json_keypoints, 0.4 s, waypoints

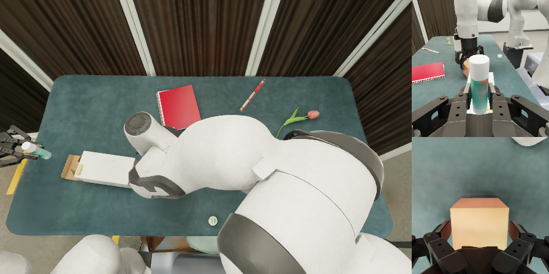R 370 156 51, 0 0 -100, -89 -45 0, 85. L 342 517 222, -5 -94 -33, -100 5 0, 23. Camera 137 -22 863, 39 2 -92, 4 -100 0
{"right": {"points": [370.1, 156.2, 171.4, 416.1, 180.1, 51.2, 323.0, 132.6, 51.6]}, "left": {"points": [347.2, 629.6, 261.8, 319.9, 517.7, 221.7, 363.2, 515.6, 221.7]}}

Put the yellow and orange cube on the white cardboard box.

{"right": {"points": [370.3, 156.4, 173.6, 398.7, 171.3, 53.5, 341.3, 141.6, 53.6]}, "left": {"points": [347.2, 629.6, 261.8, 331.4, 517.2, 221.7, 351.6, 516.1, 221.7]}}
